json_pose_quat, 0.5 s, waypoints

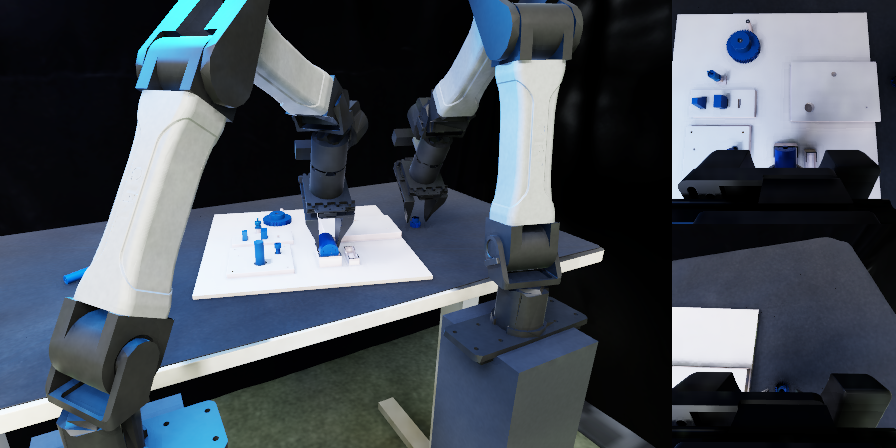R 373 -348 25, 56 -15 -81, -26 -97 0, 39. L 296 -101 39, 40 -11 -91, -27 -96 -1, 29. Camera -364 195 344, 85 -40 -35, -43 -90 -1
{"right": {"position": [0.373, -0.348, 0.025], "rotation": [0.039, 0.945, -0.124, 0.302], "gripper": 0.039}, "left": {"position": [0.296, -0.101, 0.039], "rotation": [0.025, 0.968, -0.136, 0.211], "gripper": 0.029}}

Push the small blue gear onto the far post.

{"right": {"position": [0.376, -0.350, 0.027], "rotation": [0.039, 0.944, -0.123, 0.304]}, "left": {"position": [0.291, -0.096, 0.033], "rotation": [0.031, 0.958, -0.135, 0.250], "gripper": 0.000}}
